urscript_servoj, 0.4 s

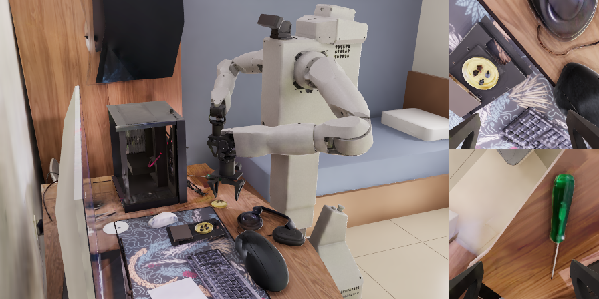R joints -41 -75 78 134 31 -13 74, 294 -241 122, 0 0 -100, 65 76 0, 79. L joints 44 70 -63 -114 -21 1 80, 457 311 161, 1 1 -100, -74 67 0, 79. Camera 976 1695 883, -33 -88 -34, -94 35 0
servoj([-0.7075, -1.3017, 1.3571, 2.3428, 0.5467, -0.2314, 1.2883]) # right
rq_move(31) # right
servoj([0.7601, 1.2255, -1.1029, -1.9965, -0.3741, 0.0119, 1.3939]) # left
rq_move(32) # left

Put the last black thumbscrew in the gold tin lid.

rq_move(27) # right
servoj([0.7603, 1.2262, -1.1027, -2.0009, -0.3714, 0.0132, 1.3994]) # left
rq_move(28) # left
